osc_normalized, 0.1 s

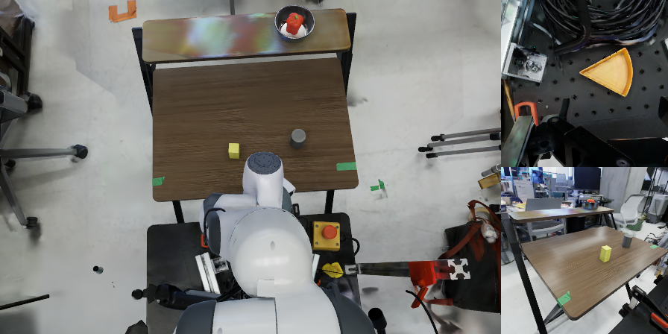R 269 -7 75, -35 2 -94, 5 100 0, 89. Camera 159 16 1158, 28 0 -96, -3 -100 0

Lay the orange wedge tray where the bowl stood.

[-0.009, 0.000, -0.009, 0.000, 0.000, 0.000, -1.00]
